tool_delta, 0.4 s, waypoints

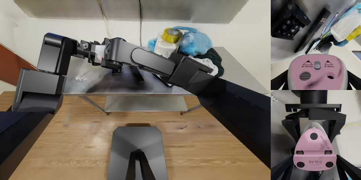R -138 245 339, -50 55 67, 23 -66 72, 70. L -169 295 393, 87 46 15, 22 -65 72, 76. Base. Camera 423, 0 87 50, 100 0 0

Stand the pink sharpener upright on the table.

R498495505501499499495 L500500500500500500479 B500500500
